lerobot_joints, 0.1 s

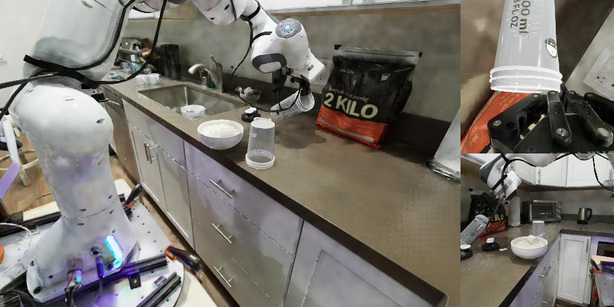R joints 10 31 -7 -95 65 171 2, 831 16 158, 74 16 -65, 51 50 70, 8. Camera -10 -486 380, 56 66 -49, 76 -64 1
{"j1.pos": 9.7, "j2.pos": 31.4, "j3.pos": -6.7, "j4.pos": -94.6, "j5.pos": 64.6, "j6.pos": 170.5, "j7.pos": 2.1, "grip.pos": 9}

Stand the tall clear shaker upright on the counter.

{"j1.pos": 6.9, "j2.pos": 30.6, "j3.pos": -2.9, "j4.pos": -92.7, "j5.pos": 63.9, "j6.pos": 168.9, "j7.pos": -11.8, "grip.pos": 0}
